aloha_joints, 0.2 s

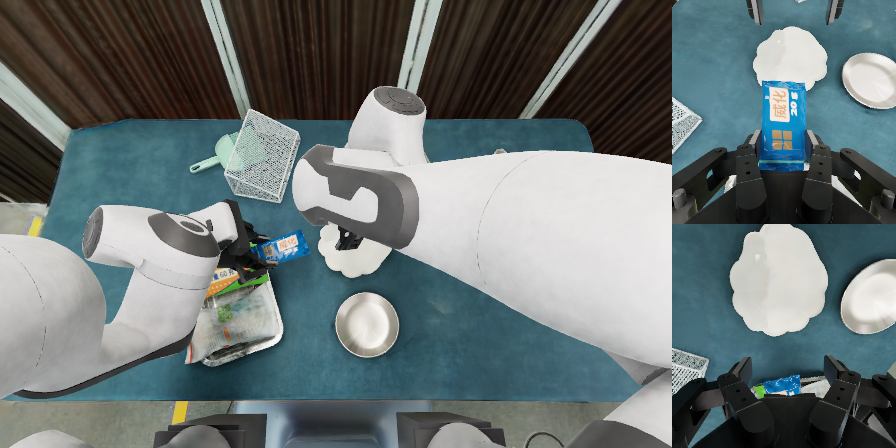R joints 8 5 16 -137 23 138 36, 428 -15 151, -14 25 -96, -96 -26 7, 75. L joints -31 -6 20 -159 -77 152 85, 389 126 120, 20 -53 -82, -94 -34 0, 43. Camera 138 -15 843, 39 0 -92, -1 -100 0
[-0.534, -0.098, 0.345, -2.775, -1.337, 2.655, 1.476, 0.51, 0.136, 0.081, 0.273, -2.395, 0.405, 2.406, 0.625, 0.88]

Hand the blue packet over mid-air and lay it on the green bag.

[-0.476, -0.113, 0.394, -2.797, -1.259, 2.615, 1.505, 0.35, 0.096, 0.153, 0.235, -2.317, 0.424, 2.292, 0.678, 0.88]
